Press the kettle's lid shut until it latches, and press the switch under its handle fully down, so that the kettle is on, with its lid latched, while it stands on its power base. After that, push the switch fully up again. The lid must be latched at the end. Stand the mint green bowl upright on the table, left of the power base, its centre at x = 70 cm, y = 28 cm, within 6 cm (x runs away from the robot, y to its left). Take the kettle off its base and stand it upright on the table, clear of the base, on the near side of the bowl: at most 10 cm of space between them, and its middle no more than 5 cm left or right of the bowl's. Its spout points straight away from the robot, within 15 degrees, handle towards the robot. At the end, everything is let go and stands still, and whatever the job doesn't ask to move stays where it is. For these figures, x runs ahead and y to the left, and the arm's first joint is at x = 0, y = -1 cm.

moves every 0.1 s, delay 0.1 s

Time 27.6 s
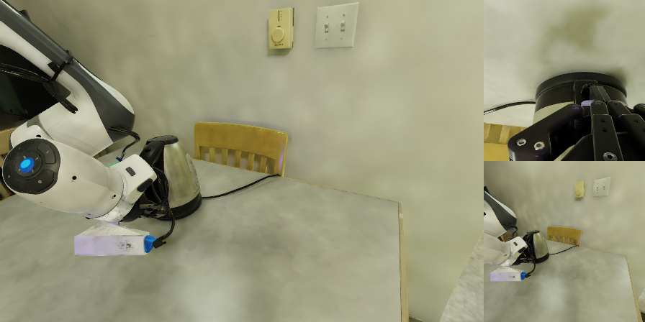C527 R438599367504576564400499507001e388456287

R506519506
R507517507
R506515507
R506513507
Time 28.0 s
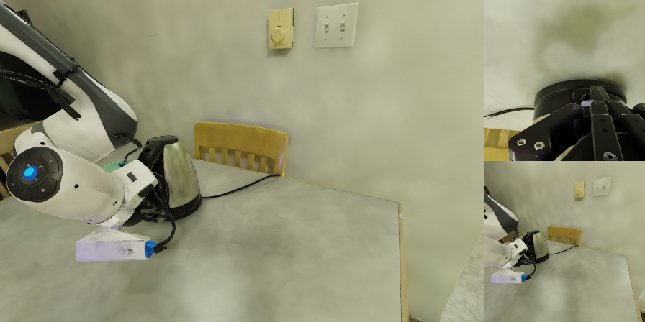C527 R438601366504577564400499507001e388458288

R506512507
R506511507
R506511507
R506511507
R506511507
R505510507
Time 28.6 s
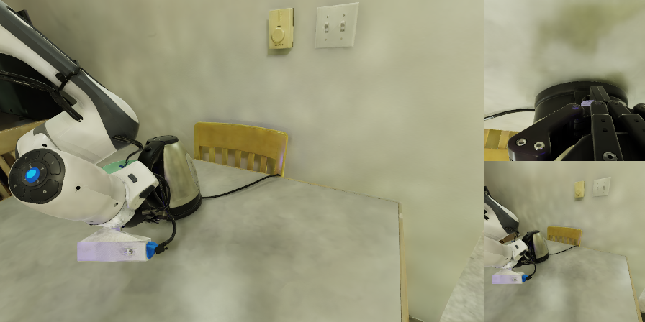C527 R439602367504577564400499507001e389458289

R504508505
R502505503
R501501501
R500502500
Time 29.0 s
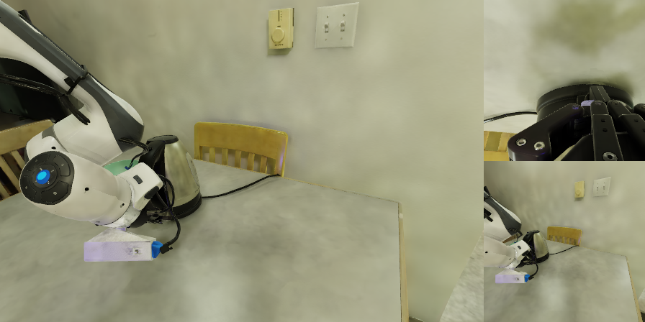C527 R440604368504577564400500507001e389460291

R499502499
R499502499
R499502499
R499502499
R499502499
R499502499
R499502499
R499502499
R499500493
R498499486
R498501482
R497504479
R497506484
